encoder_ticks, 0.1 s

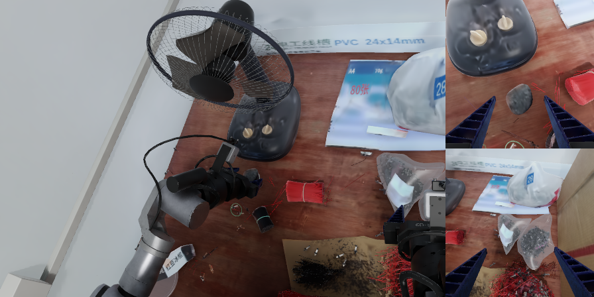R joints -10 -8 -6 -138 -15 87 -94, 435 -214 225, 79 14 -59, 18 -98 1, 103. L joints -19 25 -7 -98 24 64 87, 495 227 70, 63 -15 -76, -24 -97 0, 77. Camera 174 -180 984, 35 46 -82, 31 -88 -36
1931,1958,1984,478,1881,3037,984,103,1834,2334,1973,939,2319,2772,3044,77

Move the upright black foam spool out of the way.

1931,1958,1984,478,1881,3037,984,103,1821,2316,1960,1025,2313,2704,3064,76
